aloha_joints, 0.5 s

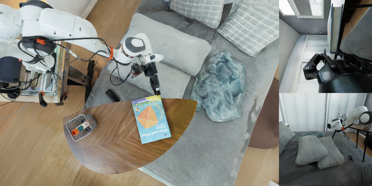R joints -4 63 4 -57 -101 107 32, 842 -264 4, 30 -95 -3, 0 3 -100, 55. Camera 742 -342 622, 0 13 -99, 100 2 0
[-0.076, 1.106, 0.062, -1.001, -1.766, 1.863, 0.560, 0.62]

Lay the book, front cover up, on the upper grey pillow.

[-0.089, 1.130, 0.067, -0.959, -1.761, 1.900, 0.548, 0.62]
